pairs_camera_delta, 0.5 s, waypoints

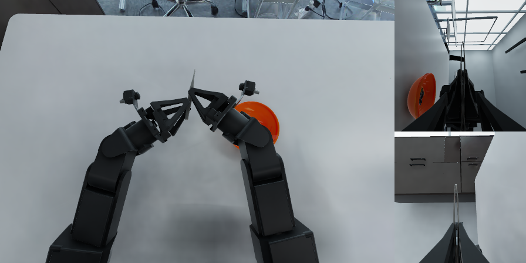R -8 -88 418, -77 -62 14, 0 21 98, 6. L -29 -57 412, 82 -56 12, 0 -21 -98, 39. Camera 552, 0 -21 -98

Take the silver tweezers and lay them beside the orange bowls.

R: position x=+80 y=+12 z=+7 rotation rx=-1.2 ry=+13.5 rz=-4.0 grip=-6 | L: position x=-45 y=+27 z=+5 rotation rx=+7.0 ry=-10.9 rz=+3.1 grip=+1
